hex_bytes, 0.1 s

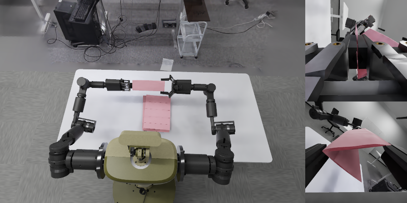R 72 1020 648, -100 1 3, 2 -65 76, 76. L -91 1041 662, 100 -1 -3, -1 -99 13, 1. Camera 1379, 2 89 46, 100 -2 0

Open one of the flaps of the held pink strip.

81E7B980880A80186E019800800800800800800FFF
